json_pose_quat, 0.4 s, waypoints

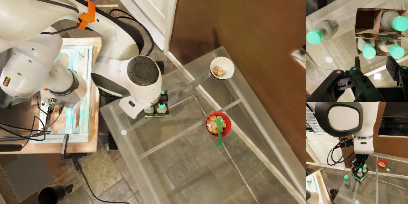R 371 -118 210, 0 0 -100, 100 3 0, 47. Camera 389 -272 956, 0 21 -98, 100 -1 0
{"arm": {"position": [0.371, -0.118, 0.210], "rotation": [0.000, 0.696, 0.718, 0.000], "gripper": 0.047}}

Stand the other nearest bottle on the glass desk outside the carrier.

{"arm": {"position": [0.370, -0.118, 0.162], "rotation": [0.001, 0.696, 0.718, 0.001], "gripper": 0.046}}
